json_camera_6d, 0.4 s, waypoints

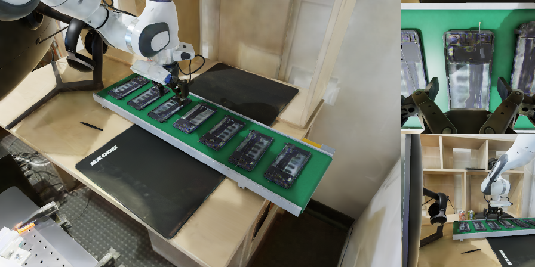R -104 -118 986, 2 72 69, 79 41 -46, 88. Camera 646, -1 -74 -67
{"arm": {"position": [-0.104, -0.118, 0.986], "rotation": [0.615, -0.552, 0.563, 0.788, 0.414, -0.455], "gripper": 0.088}}

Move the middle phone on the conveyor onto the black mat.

{"arm": {"position": [-0.039, -0.090, 0.938], "rotation": [0.615, -0.529, 0.584, 0.788, 0.405, -0.463], "gripper": 0.088}}
